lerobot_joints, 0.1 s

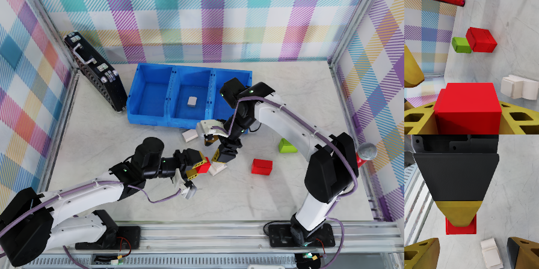R joints 34 98 86 -72 -41 -69, 214 -28 190, -30 60 -74, 94 31 -13, 59. L joints -46 66 27 12 27 92, 185 6 156, 23 -89 -40, -28 33 -90, 42. Camera -165 -12 950, 50 1 -87, -1 -100 -2
{"right_j1.pos": 33.9, "right_j2.pos": 98.0, "right_j3.pos": 86.3, "right_j4.pos": -72.0, "right_j5.pos": -41.4, "right_j6.pos": -69.5, "right_grip.pos": 62, "left_j1.pos": -45.8, "left_j2.pos": 65.8, "left_j3.pos": 27.3, "left_j4.pos": 12.4, "left_j5.pos": 26.8, "left_j6.pos": 92.0, "left_grip.pos": 44}

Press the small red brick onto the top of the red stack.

{"right_j1.pos": 34.4, "right_j2.pos": 98.1, "right_j3.pos": 84.6, "right_j4.pos": -71.6, "right_j5.pos": -44.0, "right_j6.pos": -68.6, "right_grip.pos": 61, "left_j1.pos": -45.8, "left_j2.pos": 65.8, "left_j3.pos": 27.3, "left_j4.pos": 12.4, "left_j5.pos": 26.8, "left_j6.pos": 91.9, "left_grip.pos": 0}
